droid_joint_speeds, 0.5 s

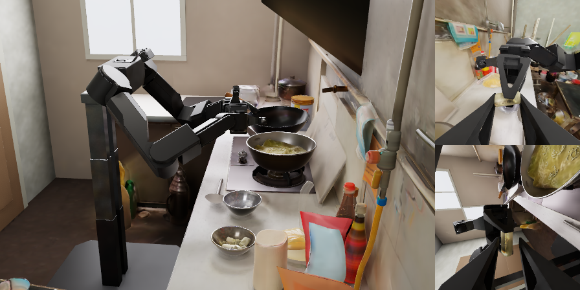R joints -51 32 40 -90 -130 -29 66, 467 -58 312, -9 96 -26, 2 -26 -96, 35. L joints 40 -16 -33 89 57 -37 -38, 468 -47 313, 22 -97 -10, -97 -23 3, 40. Camera 567 -1764 830, -10 93 -34, 99 11 0

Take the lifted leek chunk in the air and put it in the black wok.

[0.04, 0.18, -0.13, -0.03, 0.10, -0.11, 0.15, 0.64, -0.15, -0.21, 0.14, 0.27, 0.09, 0.28, -0.17, 0.65]
